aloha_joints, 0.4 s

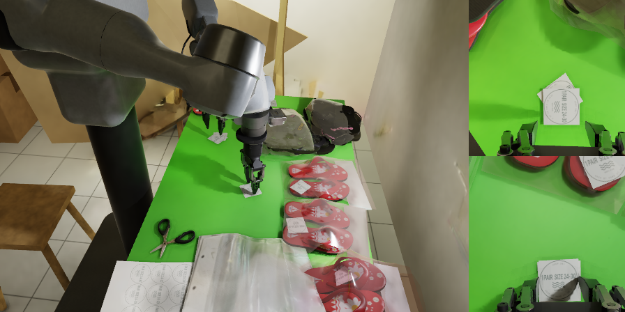R joints 19 74 -92 93 150 -24 53, 360 7 17, 0 0 -100, 44 -90 0, 48. L joints 24 -21 54 -126 -149 -28 -66, 213 222 46, 1 0 -100, 84 -54 0, 58. Camera 417 -737 748, -11 76 -64, 99 14 0
[0.419, -0.366, 0.935, -2.199, -2.594, -0.496, -1.146, 0.65, 0.335, 1.300, -1.603, 1.622, 2.609, -0.422, 0.925, 0.53]

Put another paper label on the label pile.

[0.419, -0.366, 0.935, -2.199, -2.594, -0.496, -1.146, 0.65, 0.330, 1.292, -1.591, 1.629, 2.606, -0.425, 0.936, 0.63]
